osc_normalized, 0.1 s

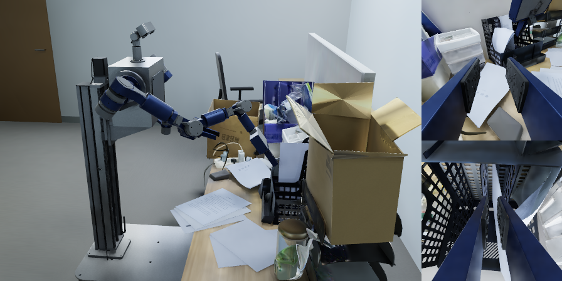R 634 -60 212, 58 -5 -81, -1 100 -7, 9. L 336 207 241, 93 -33 -17, -36 -92 -16, 31. Camera 520 -1775 940, -10 93 -34, 99 10 0

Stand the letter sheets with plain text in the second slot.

[-0.074, 0.013, 0.007, 0.015, -0.016, -0.014, 0.80, 0.000, 0.000, 0.000, 0.000, 0.000, 0.000, 0.32]
